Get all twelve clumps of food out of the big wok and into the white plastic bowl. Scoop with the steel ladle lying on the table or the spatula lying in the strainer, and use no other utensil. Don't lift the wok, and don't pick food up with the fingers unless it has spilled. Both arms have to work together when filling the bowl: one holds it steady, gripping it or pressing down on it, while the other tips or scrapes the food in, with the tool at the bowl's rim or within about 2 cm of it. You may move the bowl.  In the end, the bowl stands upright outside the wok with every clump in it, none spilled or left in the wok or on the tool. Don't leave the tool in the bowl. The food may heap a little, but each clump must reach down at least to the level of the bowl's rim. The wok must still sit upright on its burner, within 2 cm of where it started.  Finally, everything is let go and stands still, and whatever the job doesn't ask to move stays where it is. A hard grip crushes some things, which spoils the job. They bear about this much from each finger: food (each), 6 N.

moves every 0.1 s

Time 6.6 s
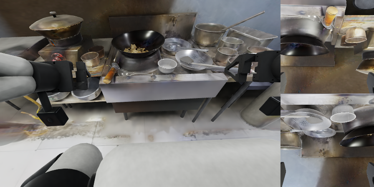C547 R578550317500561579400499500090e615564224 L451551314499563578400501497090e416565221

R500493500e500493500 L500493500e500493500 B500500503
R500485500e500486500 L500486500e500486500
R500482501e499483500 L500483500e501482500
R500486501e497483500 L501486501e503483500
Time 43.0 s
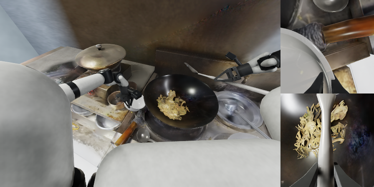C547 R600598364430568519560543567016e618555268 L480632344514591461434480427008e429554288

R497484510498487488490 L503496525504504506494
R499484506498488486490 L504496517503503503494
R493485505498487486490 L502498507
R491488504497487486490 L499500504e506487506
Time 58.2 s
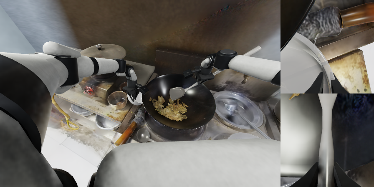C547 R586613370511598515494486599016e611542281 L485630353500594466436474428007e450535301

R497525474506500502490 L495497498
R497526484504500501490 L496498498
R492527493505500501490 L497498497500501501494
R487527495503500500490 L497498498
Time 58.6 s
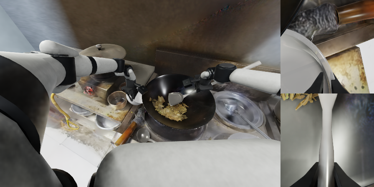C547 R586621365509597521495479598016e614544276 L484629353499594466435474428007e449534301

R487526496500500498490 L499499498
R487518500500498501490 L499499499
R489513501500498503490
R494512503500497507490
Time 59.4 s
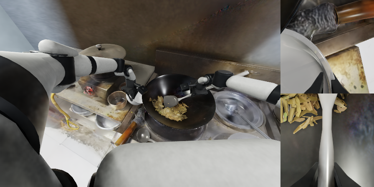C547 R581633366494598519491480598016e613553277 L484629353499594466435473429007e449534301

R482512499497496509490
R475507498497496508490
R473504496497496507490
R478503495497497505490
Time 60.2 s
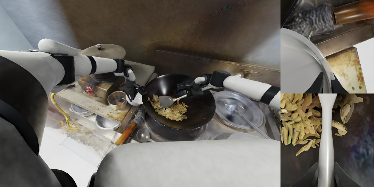C547 R573634366484598515490484598016e611555278 L483629352498594465436472429007e449533301

R486503495499499503490 L500499503
R487503495499499503490 L503498502
R488503494499499503490 L502499501
R489502495
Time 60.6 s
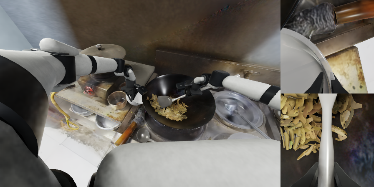C547 R571633365482597514491484598016e611555278 L483629352498594466435473429007e450533301

R491503496
R493504496
R494503496
R494503496
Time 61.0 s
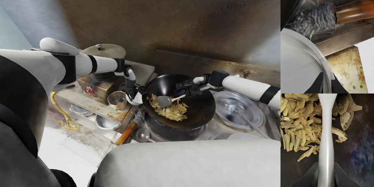C547 R571633365482597514490484598016e611556278 L483629353499594466435473429007e450533301

R494503496
R495503497
R496502498
R496502498
R496502498
R496502498
R497501498
R497501498
R497501498
R497501498
R497501498
R497501498
R497501498
R497501498
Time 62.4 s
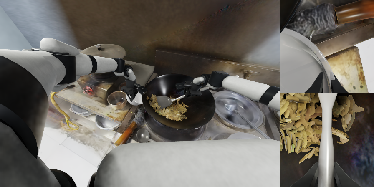C547 R570634365481597514491484598016e611556278 L483629353499594466435473429007e450533301

R497501498
R497501498
R496502495498502502490 L500499497
R495503492497504503490 L500499494499499500494
R491504489496506505490 L501499489498498500494
R487504488495507507490 L499499487498496500494
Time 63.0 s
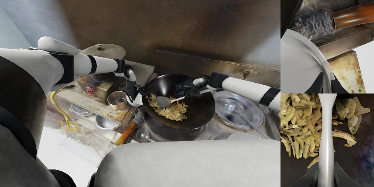C547 R569635362478597511499489599016e611556277 L484629350500593464436472429007e449532300

R482502492497504509490 L498499489499497500494
R480499498500501510490 L498498492499498500494
R480495502502499509490 L499498496
R482492503502499508490 L499499498
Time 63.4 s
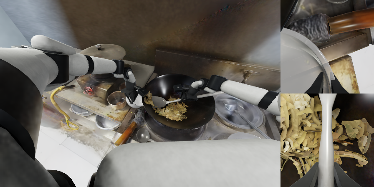C547 R561637358466594508502492600016e611559276 L484629347501593463437472428007e447531299

R484489505502499507490
R484488505502500506490
R487486506502500504490
R488485506502500503490
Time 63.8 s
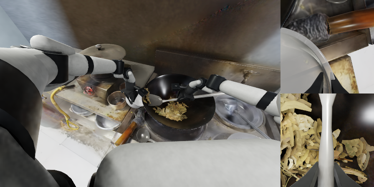C547 R555634358459591508502492600016e611560276 L484629347501593463437471427007e447531299

R490484506502501503490e500502499
R490484506503501503490e500503499
R493485506
R496487505501500501490
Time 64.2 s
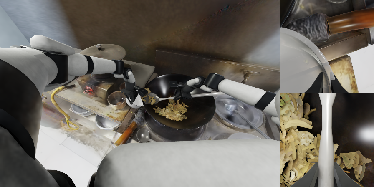C547 R550631358455589509503491600016e611561276 L484629347501593463438471427007e447531299

R496488508502499502490
R494489510503498502490
R495497510504499504490
R499506508504499505490
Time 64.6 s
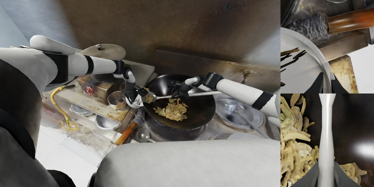C547 R545629359449586510500488599016e610563276 L484629347501593463438471427007e447531299

R504509508503501505490
R507511506501501505490
R507503507502501507490
R507501505502500509490
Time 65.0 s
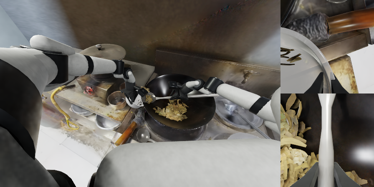C547 R544632360440579511500487599016e609567275 L484629347501593463438471427007e447531299

R507501503501500510490
R507502503500500511490
R507502503500500508490
R506502501500500505490
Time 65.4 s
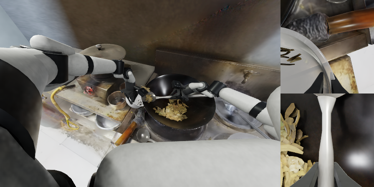C547 R544632361429570512502485599016e609570273 L484629347501593463438471427007e447531299

R507495500499501498490
R507488499498501493490e505491498
R506475501498501486490e508480502
R506466502499500481490
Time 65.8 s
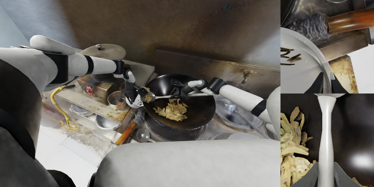C547 R543629359434574510503488599016e610569273 L484629347501593463438471427007e447531299

R503459505499499478490
R500458507499499479490
R498458510499499479490
R494458511499499479490
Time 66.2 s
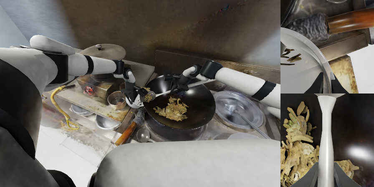C547 R542617359458591506498492600016e609558280 L484629347501593463438471427007e447531299

R490456512500499479490
R488456512501499480490
R486457513501499480490e473466532
R486457515501500480490
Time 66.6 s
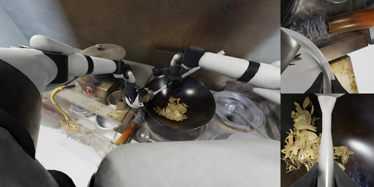C547 R535604359489599502493497600016e598545293 L484629347501593463438471427007e447531299

R482459514502501480490
R479461513502501480490
R478464512502500481490e451449523
R480467511503501484490e453452515
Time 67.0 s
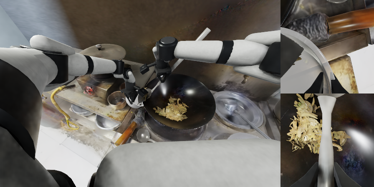C547 R527595360516599500491501600016e581531303 L484629347501593463438471427007e447531299

R485469512504501488490
R489472510503501490490
R494478507502502491490
R496480507502503492490e473474499
